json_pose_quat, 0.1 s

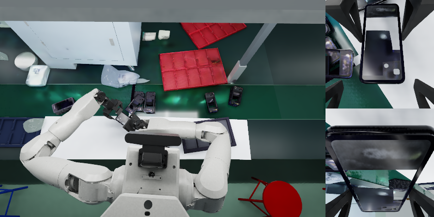R 402 222 127, 33 58 -75, -87 49 0, 72. L 442 286 179, -18 -38 -91, -86 50 -4, 89. Camera 21 -26 1413, 36 1 -93, 6 -100 2
{"right": {"position": [0.402, 0.222, 0.127], "rotation": [0.306, -0.473, 0.807, 0.179], "gripper": 0.072}, "left": {"position": [0.442, 0.286, 0.179], "rotation": [0.176, 0.484, -0.848, 0.122], "gripper": 0.089}}

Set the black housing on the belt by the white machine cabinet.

{"right": {"position": [0.402, 0.217, 0.127], "rotation": [0.307, -0.469, 0.808, 0.181], "gripper": 0.062}, "left": {"position": [0.440, 0.285, 0.174], "rotation": [0.179, 0.484, -0.848, 0.121]}}
